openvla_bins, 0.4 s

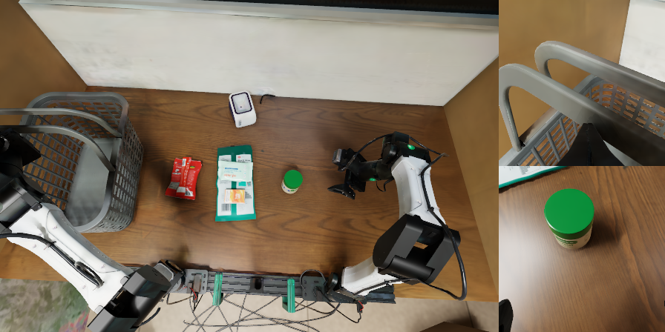R 272 30 804, -63 13 77, 30 -87 39, 97. L -524 -61 532, -58 -56 59, 80 -54 26, 0. Camera 908, 2 -40 -92

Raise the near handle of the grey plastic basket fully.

128 128 128 128 128 128 253 130 150 116 129 130 130 0
